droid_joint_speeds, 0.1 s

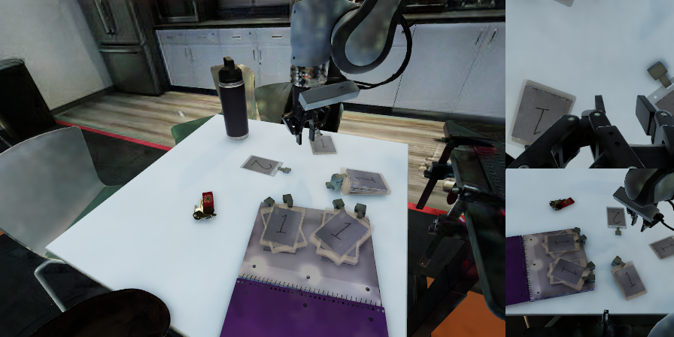R joints -21 36 12 -123 -29 157 61, 545 -67 93, -1 -5 -100, 73 68 -4, 36. Camera 403 541 467, 37 -70 -61, -91 -42 -7

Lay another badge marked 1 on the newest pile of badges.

[0.62, 0.00, -0.06, 0.00, 0.03, -0.04, 0.79, 0.59]
